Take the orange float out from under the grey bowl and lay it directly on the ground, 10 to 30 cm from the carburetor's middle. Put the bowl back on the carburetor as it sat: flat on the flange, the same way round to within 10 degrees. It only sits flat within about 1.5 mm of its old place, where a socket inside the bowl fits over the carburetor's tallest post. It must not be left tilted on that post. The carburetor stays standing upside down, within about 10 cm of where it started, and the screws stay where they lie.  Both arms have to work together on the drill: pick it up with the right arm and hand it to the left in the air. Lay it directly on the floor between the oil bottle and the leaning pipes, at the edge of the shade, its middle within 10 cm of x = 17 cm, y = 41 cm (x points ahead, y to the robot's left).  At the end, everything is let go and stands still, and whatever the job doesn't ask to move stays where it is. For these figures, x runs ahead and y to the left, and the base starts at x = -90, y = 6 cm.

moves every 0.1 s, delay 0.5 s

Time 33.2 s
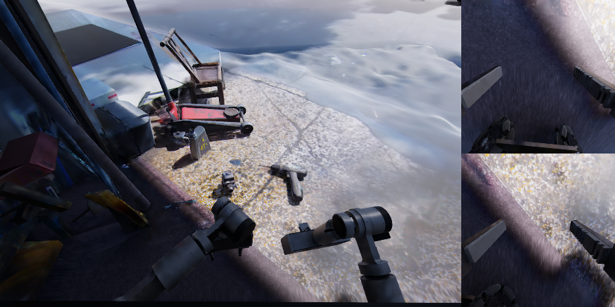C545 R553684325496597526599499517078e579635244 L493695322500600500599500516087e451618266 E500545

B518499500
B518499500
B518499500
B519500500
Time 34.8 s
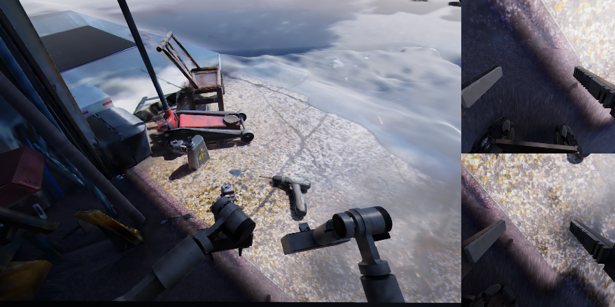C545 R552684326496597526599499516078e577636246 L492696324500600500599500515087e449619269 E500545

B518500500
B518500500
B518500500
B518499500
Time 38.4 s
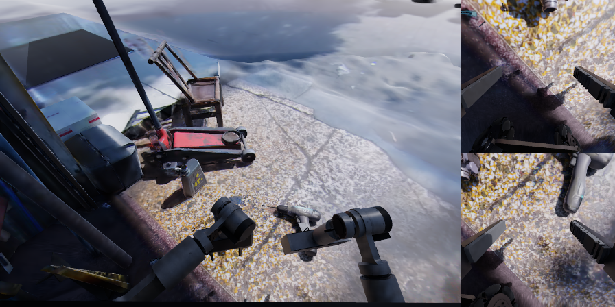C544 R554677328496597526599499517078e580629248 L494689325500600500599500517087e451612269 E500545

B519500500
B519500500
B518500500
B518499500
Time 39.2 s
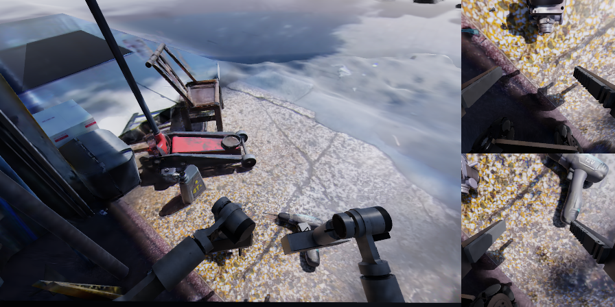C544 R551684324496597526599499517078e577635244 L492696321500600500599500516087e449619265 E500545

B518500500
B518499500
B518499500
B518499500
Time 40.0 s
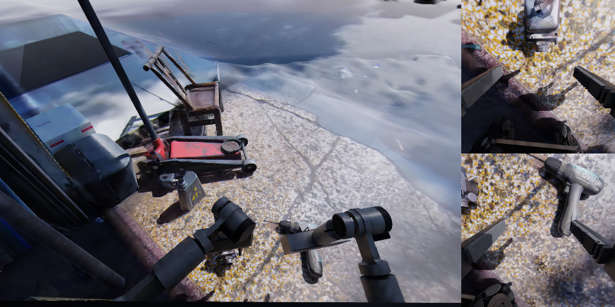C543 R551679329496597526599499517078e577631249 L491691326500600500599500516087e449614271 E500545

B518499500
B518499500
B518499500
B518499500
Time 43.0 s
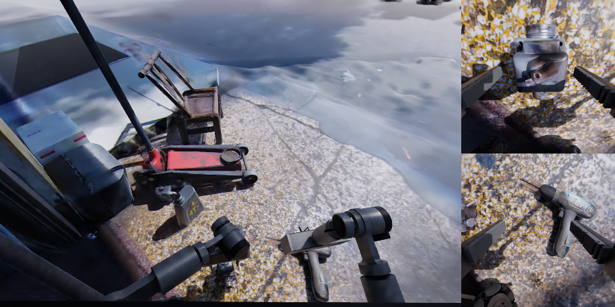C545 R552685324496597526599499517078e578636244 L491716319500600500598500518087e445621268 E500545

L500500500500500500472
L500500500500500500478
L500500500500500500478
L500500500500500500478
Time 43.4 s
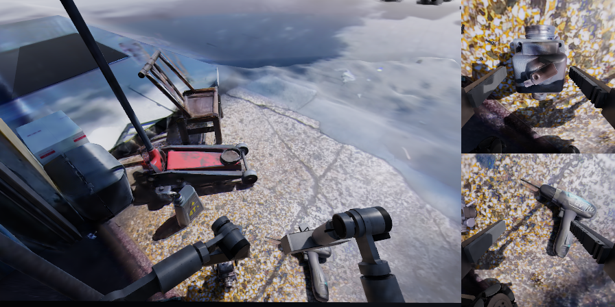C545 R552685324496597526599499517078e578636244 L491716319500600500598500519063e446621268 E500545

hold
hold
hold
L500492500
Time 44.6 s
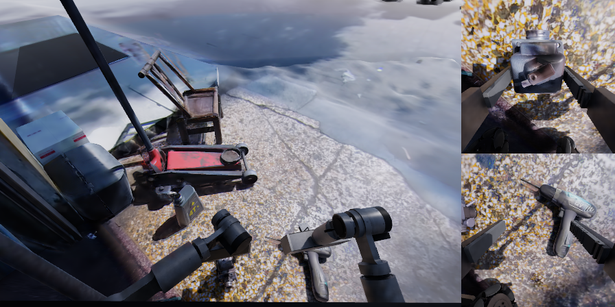C545 R552685324496597526599499517078e577636244 L492704320500600500598500519057e445622267 E500545

R440499488 L442500510
R439499488 L444501509
R439499488 L449501509
R442500489500498500500 L463501507
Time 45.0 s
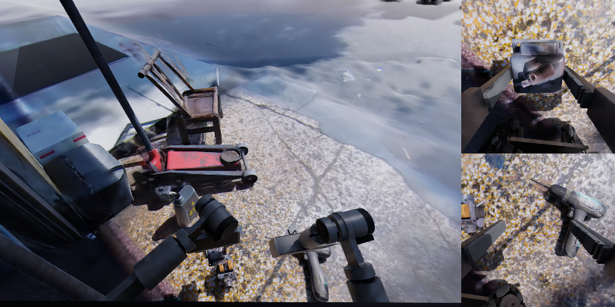C545 R541685322497596526599499517078e571635243 L481694322501600501598499519057e438626267 E500545

R445501490 L475500504
R461516498 L488500502
R475530505 L497500501
R489530506
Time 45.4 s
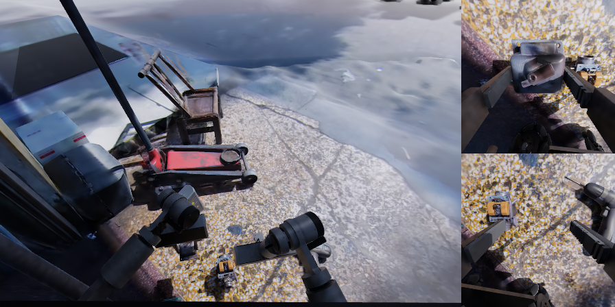C545 R515686316495597526598500518078e558630242 L456695327500600501598499519057e425631266 E500545

R497522506
R499511504e505502508
R500502501e505502505
hold
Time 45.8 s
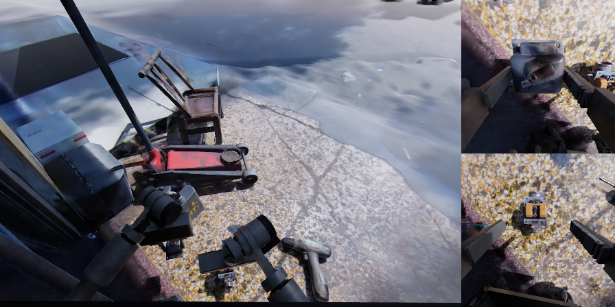C545 R494691314494596526598501520078e548624245 L447695328500600500598500520057e418632266 E500545

hold
hold
hold
R500508502
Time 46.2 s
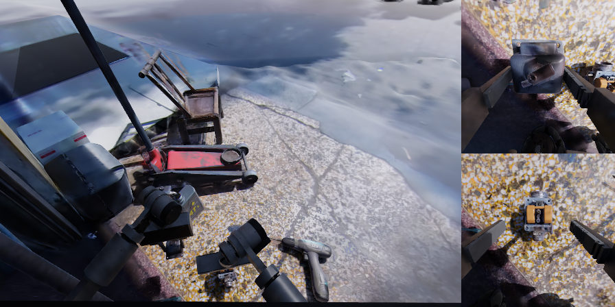C545 R492698316495596526598500520078e548624248 L447695328500600500598500519057e418632266 E500545

R499516503
R499525506
R499530509
R499525507
R499519506
R499514504
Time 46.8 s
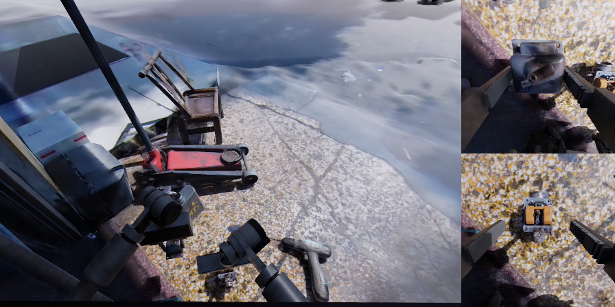C545 R492702317495596526598500520078e548624250 L447695328500600500598500519057e418632266 E500545

R499511503
R499506503
hold
hold
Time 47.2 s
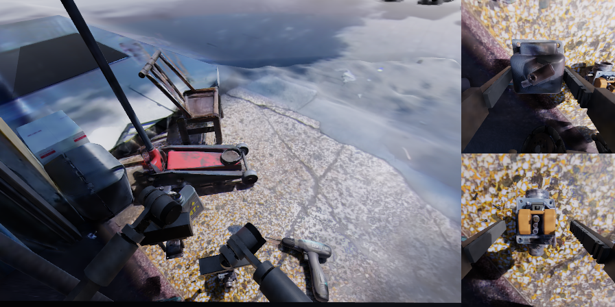C545 R492712320495596526598500520078e548623254 L447695328500600500598500519057e418632266 E500545

hold
hold
R497500499500499500460
R495500499500499500460
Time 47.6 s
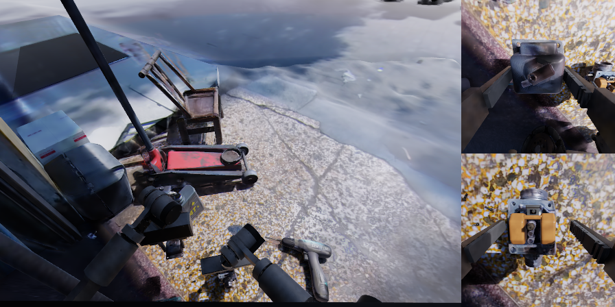C545 R493716321496596526598499519078e548621257 L447695328500600500598500519057e418632266 E500545

R497499499500500500466
R499499500500500500479
R500500500500500500487
R500500500500500500487
R500500500500500499487
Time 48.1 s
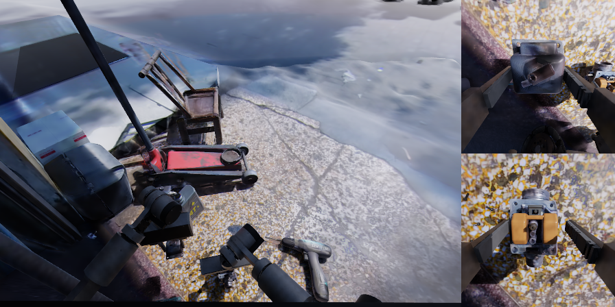C545 R492717321495596526598499520060e548621257 L447695328500600500598500519057e418632266 E500545

hold
R500492500
R500485500
R502475501
R505468501
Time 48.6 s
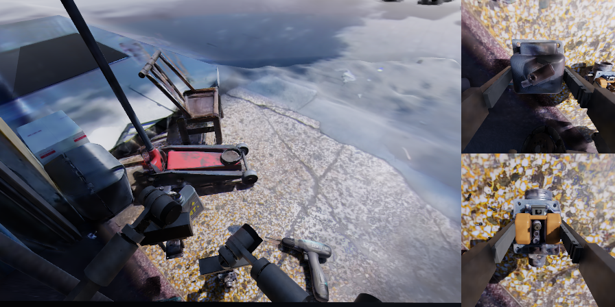C545 R491716321495597526598500520046e547621257 L447695328500600500598500519057e418632266 E500545

R523482506
R540496512
R551506514
R553510516
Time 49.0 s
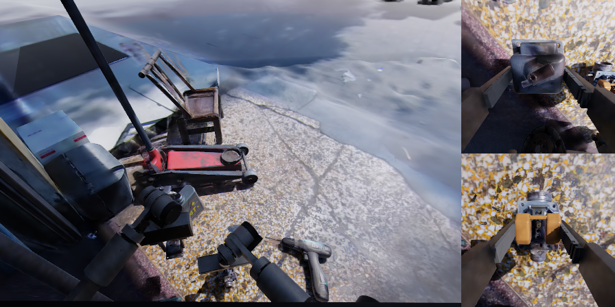C545 R491711321495597526598500520046e548621256 L447695328500600500598500519057e418632266 E500545

R550514515
R545515513e531512503
R537523511e527509504
R531532510
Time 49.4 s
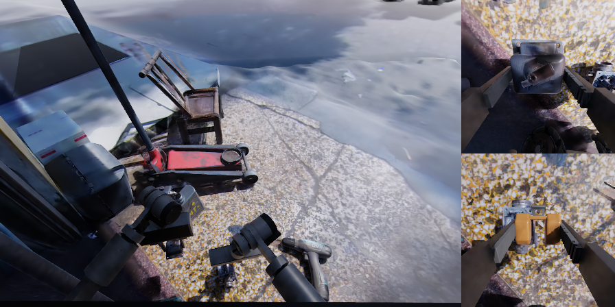C545 R505705325495596526598500521046e556627253 L447695328500600500598500519057e418632266 E500545

R519538506
R508541503
R503532501
R501522500
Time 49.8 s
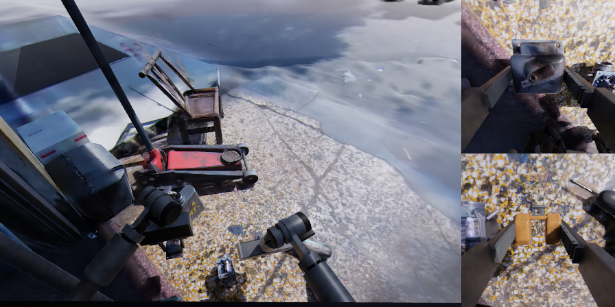C545 R523710330495596526598499520046e567632253 L447695328500600500598500519057e418632266 E500545

R500517500
R499512501
R499506500
hold
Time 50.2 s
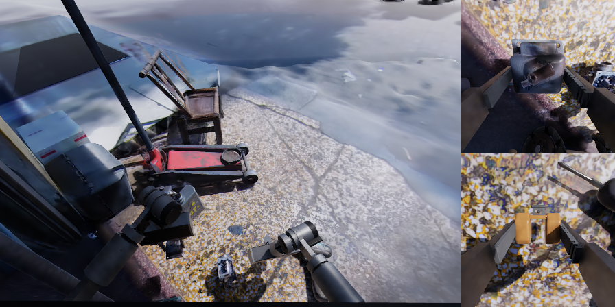C545 R531727332496597525598499520046e572633256 L447695328500600500598500519057e418632266 E500545

hold
hold
hold
hold
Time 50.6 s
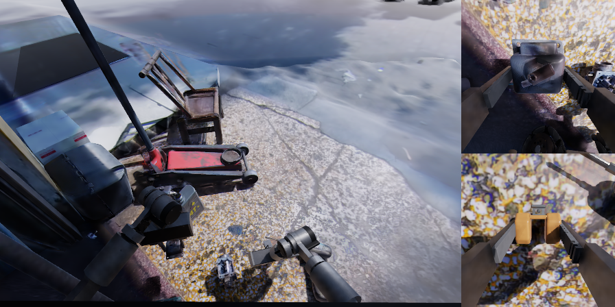C545 R531733333496597526598499520046e571632258 L447695328500600500598500519057e418632266 E500545

R500500500500500500540 L509501496
R500500500500500500540 L519501492
R500501500500500500531 L533502486
R500500500500500500518 L544502482
R503490499500500500504 L550502480
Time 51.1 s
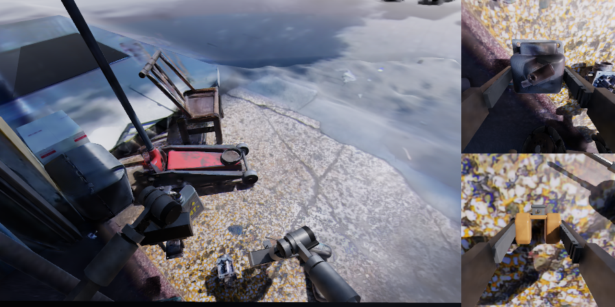C545 R531733333496597526598499520046e571632258 L447695328500600500598500519057e419632266 E500545

R505481497 L552503479
R511472493 L548506483
R517464490499501500500 L544508487
R526468485496504500500 L535515497
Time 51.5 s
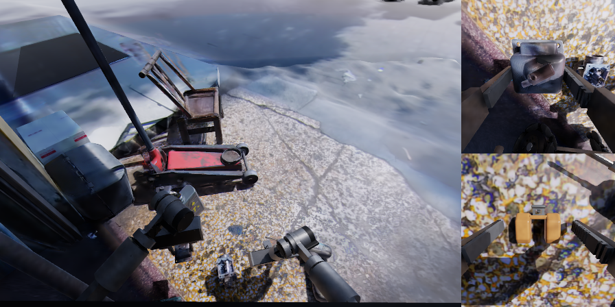C545 R531733333496597526598499520084e571632257 L458695324500600500598500519057e425631264 E500545

R532475482495506500500 L528521505
R539482479494508500500 L516516506
R544488475492509500500 L508510506
R548490473491510499500 L504508505
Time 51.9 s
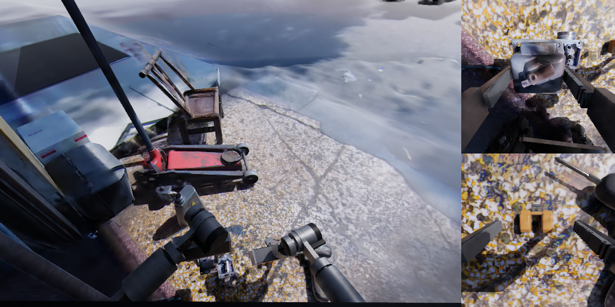C545 R533723331495597526598499520086e574634252 L479698316500600500598500519057e436629262 E500545

R550489472491511499500 L502507503
R547490474492511500500 L501504502e495499508
R544491476493510500500 Le494500507
R532493482494507500500
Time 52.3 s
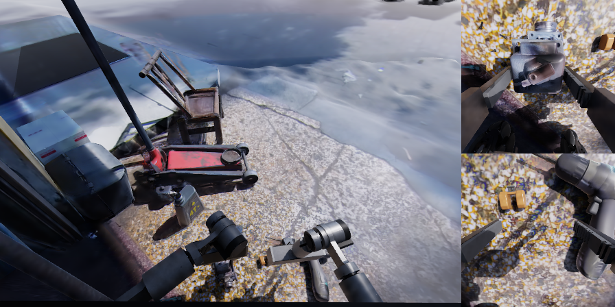C545 R550712321498599516600501508086e582637245 L489706317500600500598500519057e442625265 E500545

R521496488496504500500
R510498494
R502500498
R500500500
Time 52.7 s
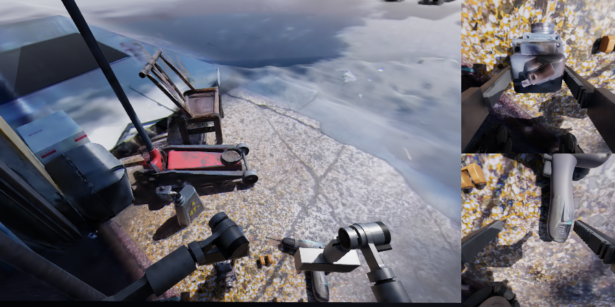C545 R568708311499600505600501494086e590638241 L490707317500600500598500519057e442624267 E500545

hold
L502507502
L503514505
L502511504
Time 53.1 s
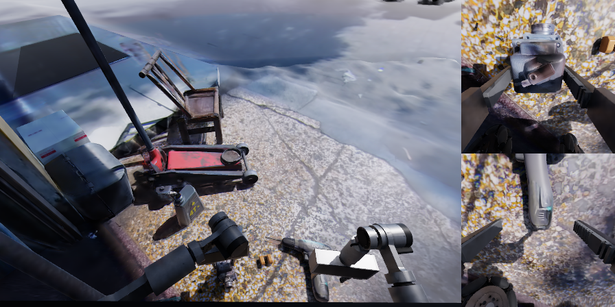C545 R576706306500600501599500488086e594638239 L490707317500600500598500519057e442624267 E500545

L502507503
L501504502
hold
hold
hold
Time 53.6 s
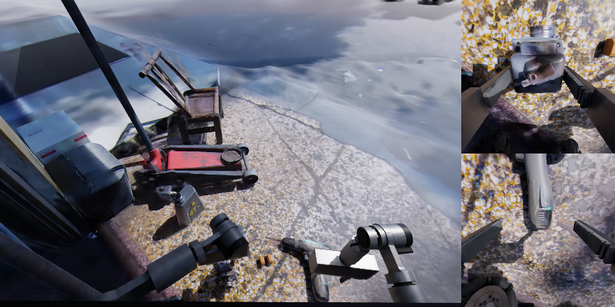C545 R576706306500600501599500488086e594638239 L490711319500600500598500519057e442623269 E500545

hold
L502502500
L504505499
L503507500
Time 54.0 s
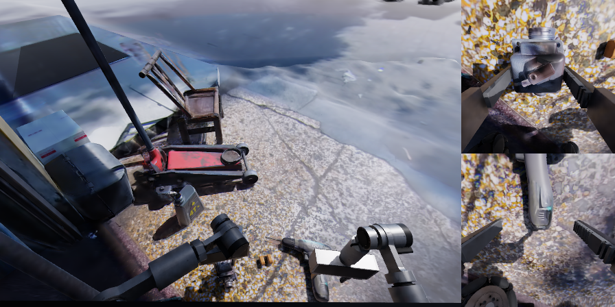C545 R576706306500600501599500488086e594638239 L490713319500600500598500519057e443622270 E500545

L501507501
L501503501500500500480
L500500500500500500480
L500500500500500500480
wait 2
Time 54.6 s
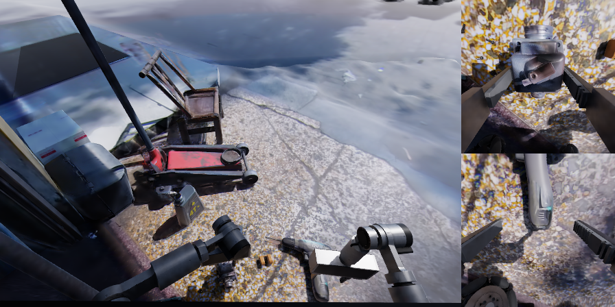C545 R576706306500600501599500488086e594638239 L492715319500600500598500519055e443621271 E500545

hold
hold
R501511500 L500500500500500500531
R502522500 L500500500500500500531
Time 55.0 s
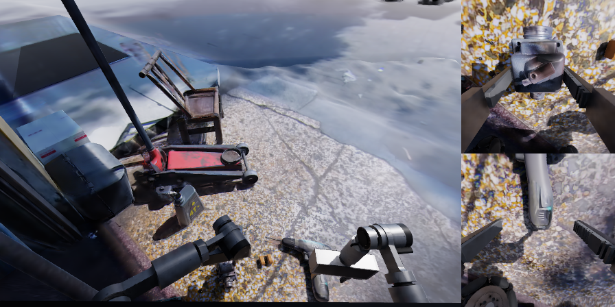C545 R576706306500600501599500488086e594638239 L492715319500600500598500519055e444621271 E500545

R503535499499499499500 L500500500500500500523
R503545499 L500500500500500500510
R502542498 L500490500
R501536499 L500480500
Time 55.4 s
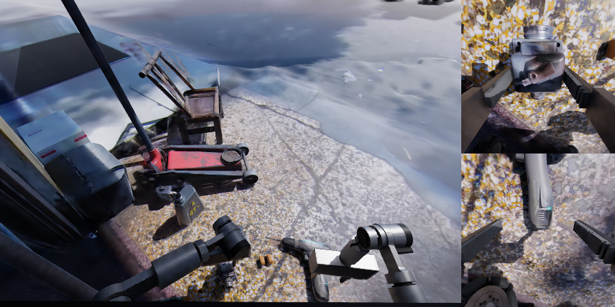C545 R576707306500600501599500488086e594638239 L492715319500600500598500519059e444621271 E500545

R500526500 L500469499e493504501
R500518500 L500461499e494503502
R500509501 L499469499
L500478500
